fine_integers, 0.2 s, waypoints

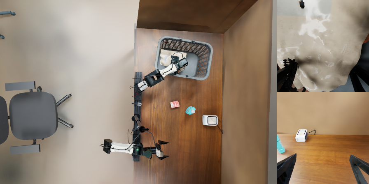R 248 -247 185, 100 7 -6, 7 -100 -3, 104. L 298 486 64, 5 31 -95, -12 -94 -32, 100. Camera -56 186 2009, 3 2 -100, 100 3 3
24829,-24654,18509,-22385,-481,-21057,10408,29809,48645,6374,-28145,1847,-406,9963

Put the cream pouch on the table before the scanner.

24830,-24648,18535,-22377,-486,-21064,10405,29687,50537,6737,-27387,1845,-226,9958
